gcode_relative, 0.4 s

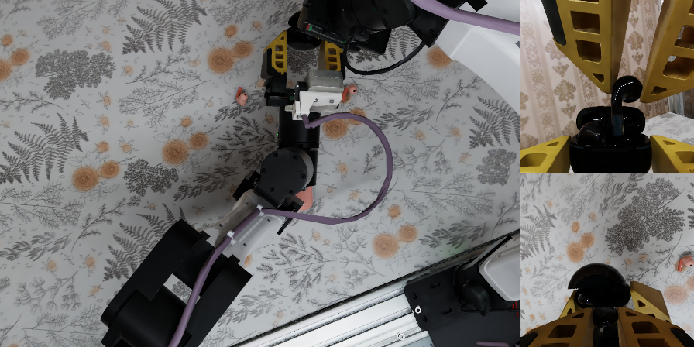R 386 -189 206, 39 12 -91, -52 -79 -32, 15. L 392 -173 161, 87 -38 31, -36 -92 -13, 49. Camera 133 -6 762, 18 -8 -98, -36 -93 1

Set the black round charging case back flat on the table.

T1 G91 G1 X-0.7 Y0.3 Z-2.4 A-0.2 B0.1 C-1.0 S9.8
T2 G91 G1 X0.4 Y-1.2 Z-1.0 A0.3 B0.2 C-0.1 S43.3
